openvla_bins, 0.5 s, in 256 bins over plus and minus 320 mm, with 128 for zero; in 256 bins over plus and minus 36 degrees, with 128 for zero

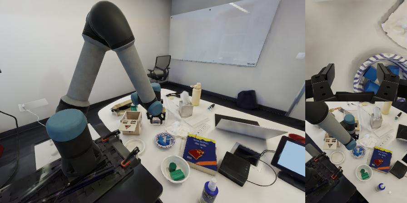R 29 156 878, 6 86 50, 98 4 -17, 59. Camera 663, -2 -89 -45

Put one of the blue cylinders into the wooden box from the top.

140 138 122 129 132 127 177
